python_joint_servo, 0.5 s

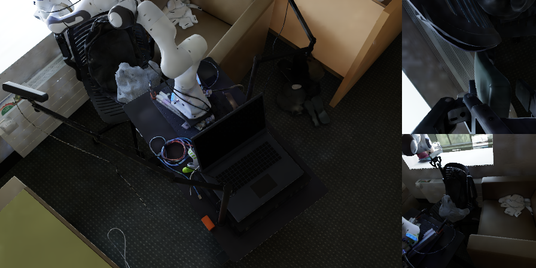R joints 14 60 28 -64 -30 123 -36, 685 394 93, 10 1 -100, -98 20 -9, 52. Camera -975 583 1856, 37 -26 -90, -56 -83 1
arm.servo_j([0.237, 1.053, 0.485, -1.109, -0.531, 2.144, -0.637])
arm.gripper.move(0.052)

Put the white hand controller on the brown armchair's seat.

arm.servo_j([0.136, 0.776, 0.539, -1.436, -0.504, 2.191, -0.575])
arm.gripper.move(0.042)
